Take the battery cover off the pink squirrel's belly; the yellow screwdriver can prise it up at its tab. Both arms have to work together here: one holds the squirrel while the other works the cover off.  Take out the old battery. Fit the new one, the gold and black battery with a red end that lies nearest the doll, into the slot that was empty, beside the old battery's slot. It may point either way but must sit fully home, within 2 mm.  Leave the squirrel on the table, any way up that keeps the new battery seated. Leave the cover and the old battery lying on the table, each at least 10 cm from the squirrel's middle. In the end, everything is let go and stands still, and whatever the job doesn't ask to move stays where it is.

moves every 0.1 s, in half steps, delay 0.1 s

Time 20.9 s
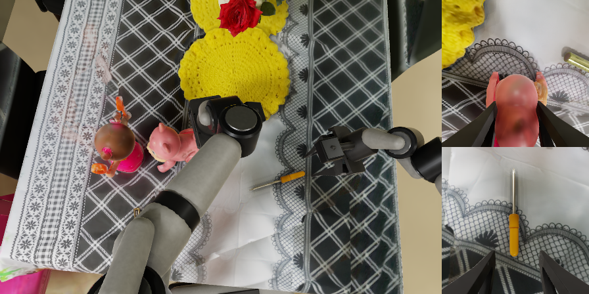C573 R559687300439577480470501595042e618620228 L501684314487599497526501403037e482600238

L531430482500530498490
L517458480502534500490
L506488467498536500490
L505496462498536498490
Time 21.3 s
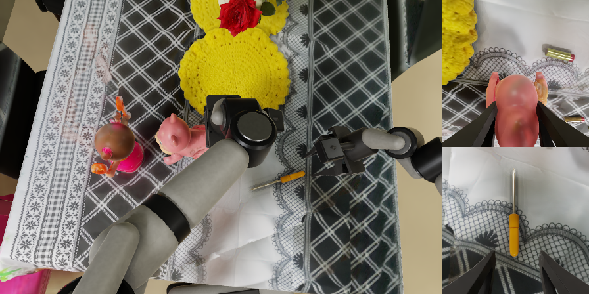C573 R559687300439577480470501595042e618620228 L507675310487599501504501400037e476594236

L494490469500536500490
L487490472502536500490
L483490472502536498490
L484490470502536498490
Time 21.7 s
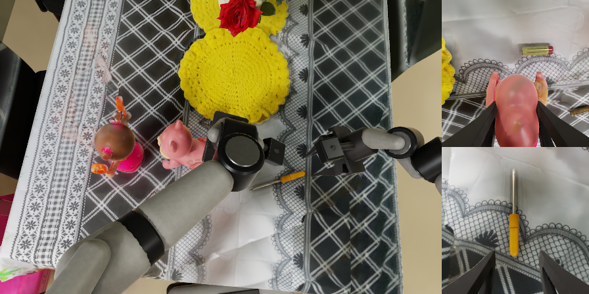C573 R559687300439577480470501595042e618620228 L508675302488599502478499403037e467591232

L482492469502536500490
L481494471504538500490
L479494473504538499490
L477494473504538499490
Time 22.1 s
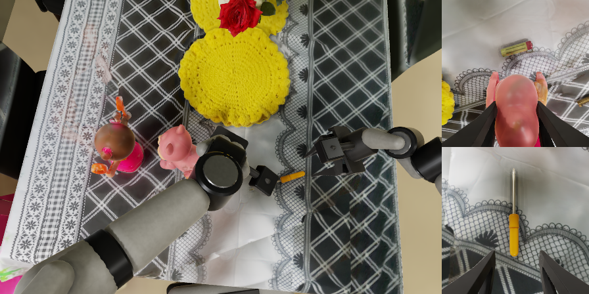C573 R559687300439577480470501595042e618620228 L505676295489599505452499412037e460587228

L475496473502536500490
L477496475502536500490
L477496475504538499490
L475498473504538499490
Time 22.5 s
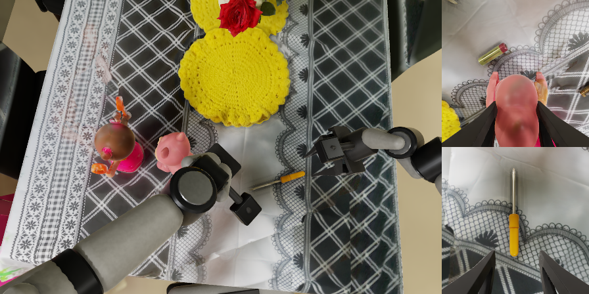C573 R559687300439577480470501595042e618620228 L501678288491599507430499429037e454584223

L473498472502536498490
L475498473502536498490
L479502475502534498490
L482504480502530498490
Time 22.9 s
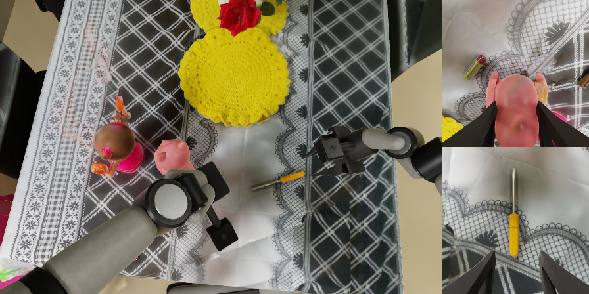C573 R559687300439577480470501595042e618620228 L496680282493599510414499450037e450581218

L486504484502524498490
L491500493500512500490
L496500500
L500504502502502498490e494508497
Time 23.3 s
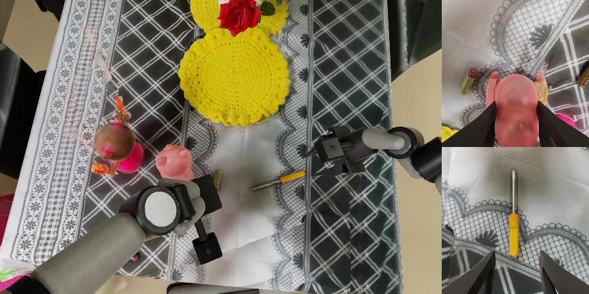C573 R559687300439577480470501595042e618620228 L494681278495599510407499462037e449581217

L498508502502504498490e494510497
L500512498
L499510496500502498490
L498506502
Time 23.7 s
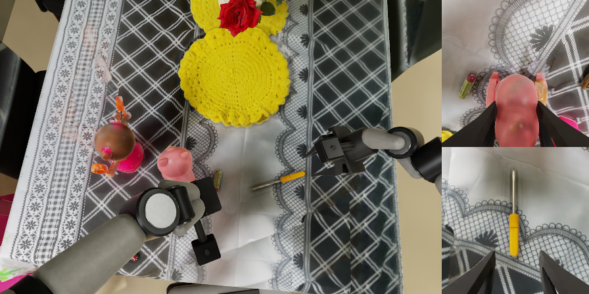C573 R559687300439577480470501595042e618620228 L494684278495599511407500464037e449583217

L500506502500502498490
hold
hold
hold
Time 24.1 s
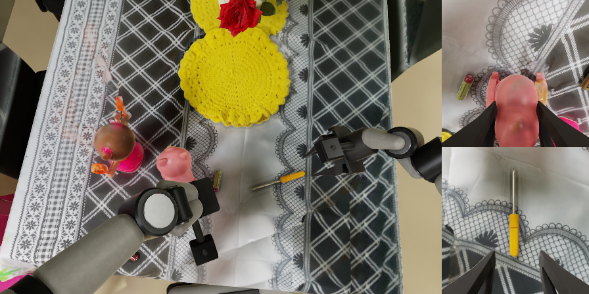C573 R559687300439577480470501595042e618620228 L493684278496599511406500465037e449583217

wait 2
L500500500500500500523
L500500500500500500523
L500500500500500500521
L502496500
